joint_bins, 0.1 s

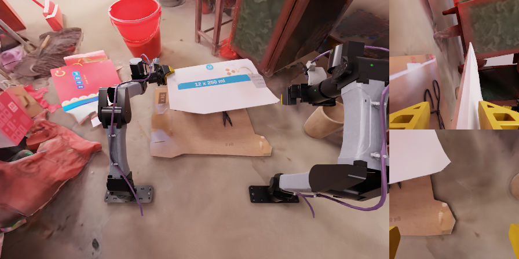R joints -13 78 97 -84 -5 -10, 276 -357 297, 44 0 -90, -2 -100 -1, 93. L joints -1 139 102 23 67 -65, 582 149 157, 36 -93 -10, -15 -16 97, 38. Camera -125 19 770, 51 1 -86, 1 -100 -1

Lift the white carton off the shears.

128 128 128 128 128 128 255 128 128 129 128 128 128 0
